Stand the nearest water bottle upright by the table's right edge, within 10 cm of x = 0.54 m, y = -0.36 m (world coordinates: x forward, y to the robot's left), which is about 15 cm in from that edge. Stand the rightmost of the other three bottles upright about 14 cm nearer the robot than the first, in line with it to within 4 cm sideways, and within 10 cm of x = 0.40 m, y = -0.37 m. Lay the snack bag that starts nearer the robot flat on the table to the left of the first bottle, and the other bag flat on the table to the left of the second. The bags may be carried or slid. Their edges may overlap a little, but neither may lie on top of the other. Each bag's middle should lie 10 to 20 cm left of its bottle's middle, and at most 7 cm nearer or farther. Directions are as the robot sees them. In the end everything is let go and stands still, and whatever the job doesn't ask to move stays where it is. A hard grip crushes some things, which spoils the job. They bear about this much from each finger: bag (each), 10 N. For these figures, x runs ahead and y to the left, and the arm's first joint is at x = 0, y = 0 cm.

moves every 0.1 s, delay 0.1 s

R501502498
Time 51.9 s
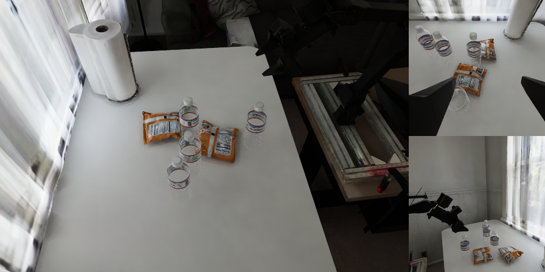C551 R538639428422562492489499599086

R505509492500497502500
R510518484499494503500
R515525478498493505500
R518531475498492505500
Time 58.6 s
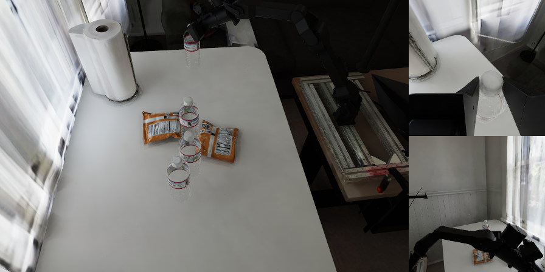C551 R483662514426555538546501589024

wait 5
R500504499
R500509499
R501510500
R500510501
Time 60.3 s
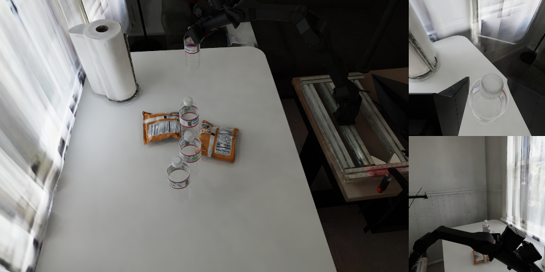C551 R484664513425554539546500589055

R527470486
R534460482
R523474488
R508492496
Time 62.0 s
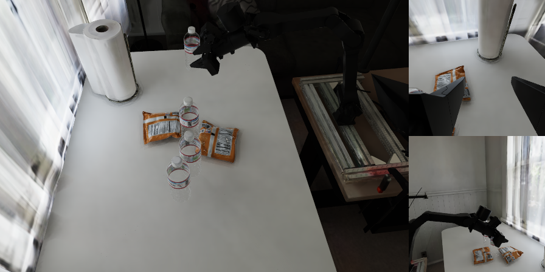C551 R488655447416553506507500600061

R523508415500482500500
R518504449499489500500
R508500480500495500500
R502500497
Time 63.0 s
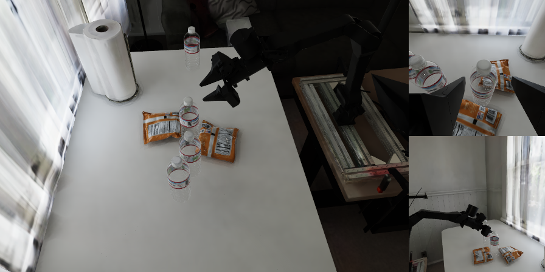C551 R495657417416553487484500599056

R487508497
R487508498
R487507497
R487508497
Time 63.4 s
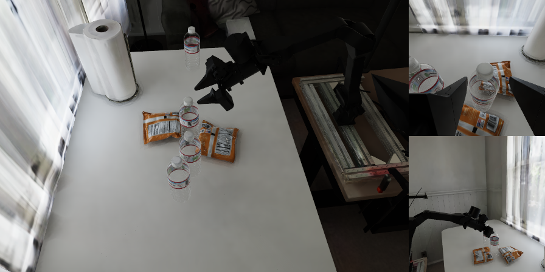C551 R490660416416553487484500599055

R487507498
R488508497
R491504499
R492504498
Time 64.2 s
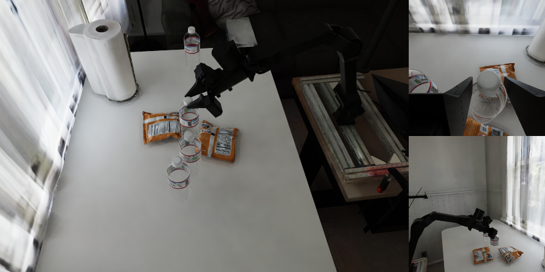C551 R484664415417553486484500599025

R500500500500501500485
R500502500500500500486
R500499501500500500486
R500500500500500500486
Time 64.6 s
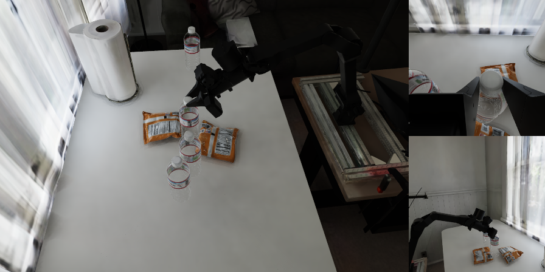C551 R484664414416553486484500599023

R500474500
R500451499
R500455500
R499468501
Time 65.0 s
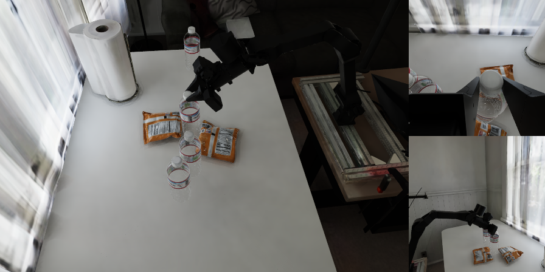C551 R483653414417554487484500599023

R500489500
R500496500
R500494500
R500494500
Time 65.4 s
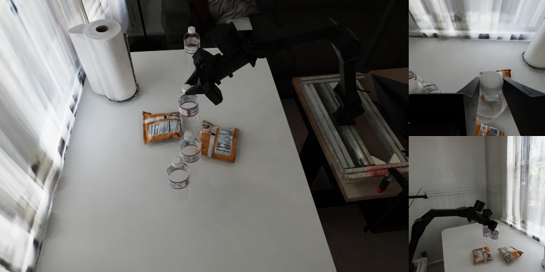C551 R483652415418555487484500599023

R500494500
R499495500
R499495499
R500497500
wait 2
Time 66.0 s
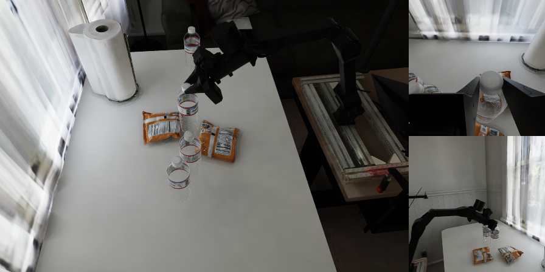C551 R483651414417554487484500599023

R499501509500502500490
R498503534500507500490
R498507568500513500490
R503510599500519500490
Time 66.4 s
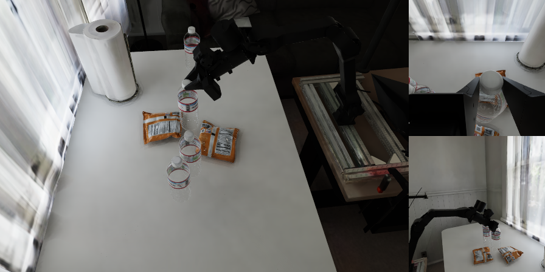C551 R483652427416554494493500600023

R513512621500524500490
R526513629500526500490
R540514630500527500490
R552514623500527500490
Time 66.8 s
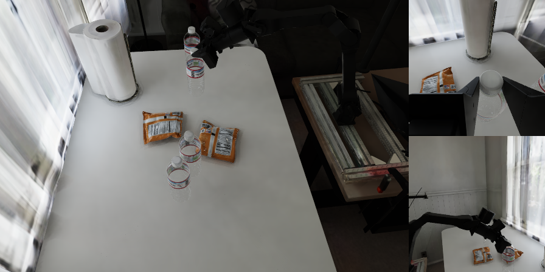C551 R492657478419554523528501596023

R559514609500525500490
R558511589500522500490
R548509564500516500490
R531505537500510500490
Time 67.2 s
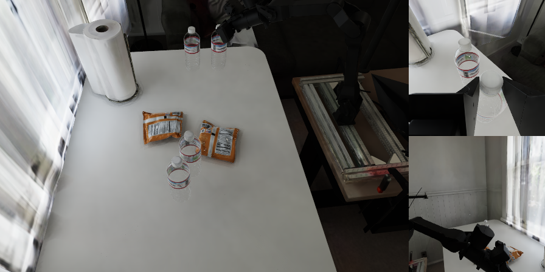C551 R515661516431554548557500582023

R512502513500504500490
hold
hold
hold
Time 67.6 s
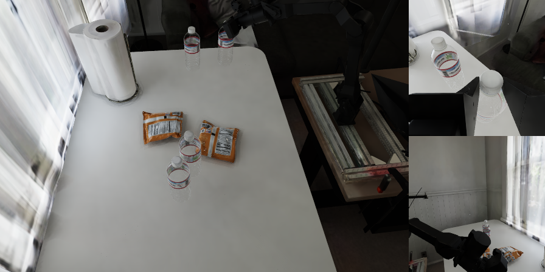C551 R518662519432554550559500581023

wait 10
R499505499
R500509500
R500510499
R500510500
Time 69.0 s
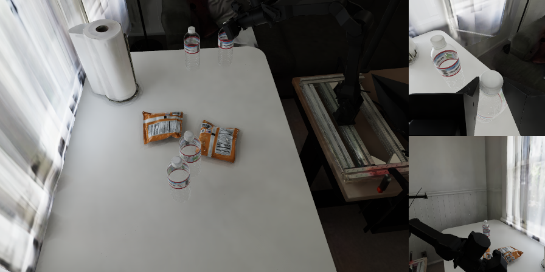C551 R518664518432554550559500581023

R499506500500500499527
R499503500500500499527
R500501500500500500521
R501505500
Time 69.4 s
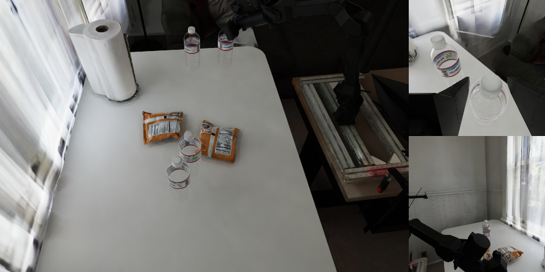C551 R518663519431552550559500581050

R501506499
R501505500
R508495495500500499536
R515484489500500499536
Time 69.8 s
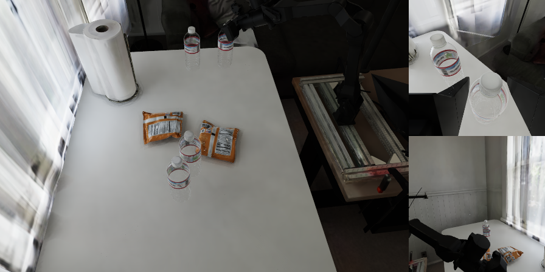C551 R519664518432553550559500581063

R525470482500500500522
R531462477
R520475485
R507492495
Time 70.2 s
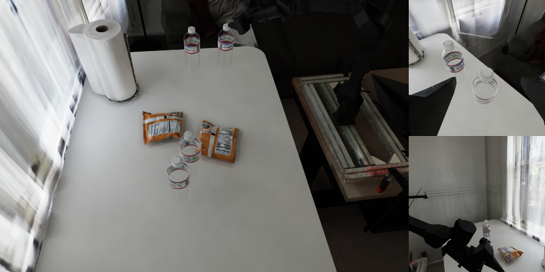C551 R528650511431552550559500581086

R500502500
R499502499
hold
R493503496500498500500
R473507487500494499500
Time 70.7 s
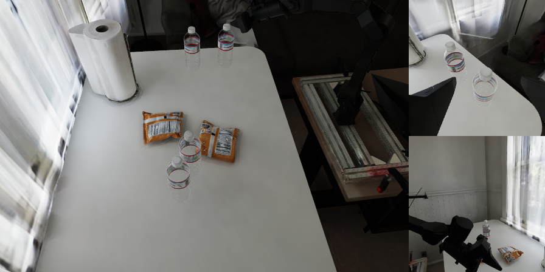C551 R528651511431553550559500581086

R448515471499488498500
R426521453499483498500
R413530434499479498500
R408538414499477497500
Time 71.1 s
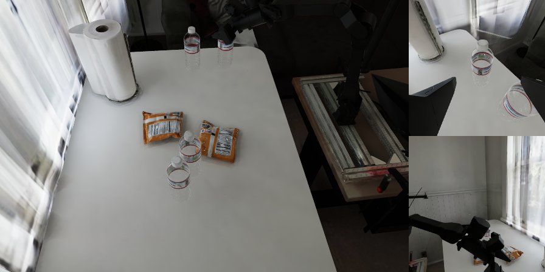C551 R501660493424555533540500592086

R413545399499476497500
R425550388499476497500
R441551388499478497500
R458546397500481498500
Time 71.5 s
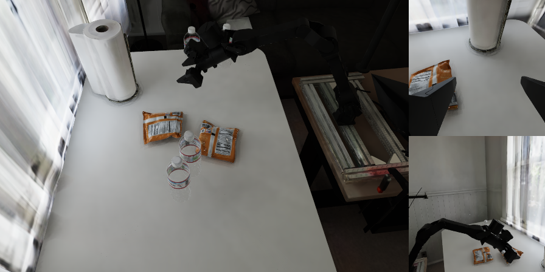C551 R470680450420559506508500600086

R474538417500485498500
R487523449500491499500
R495509480500497500500
R499501498
